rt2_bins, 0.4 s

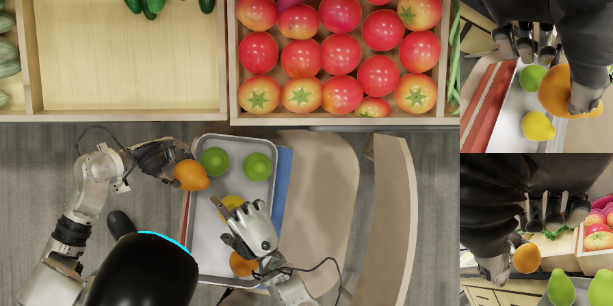R 141 -35 370, -14 65 -75, -75 -56 -34, 63, tips -14 -71 143, -14 -152 137, 5 -90 99, 16 -92 90, 31 -98 80. L 178 74 324, -31 -91 -28, 73 -4 -69, 52, tips -20 75 139, -19 142 134, -3 95 93, 11 99 86, 25 101 78. Camera 359 -71 1457, -10 7 -99, 39 -92 -10

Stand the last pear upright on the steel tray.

0 129 129 134 135 121 139 21 128 128 128 128 128 128 128 128 128 128 128 128 128 128 128 120 119 129 109 125 124 94 128 128 128 128 128 128 128 128 128 128 128 128 128 128 128
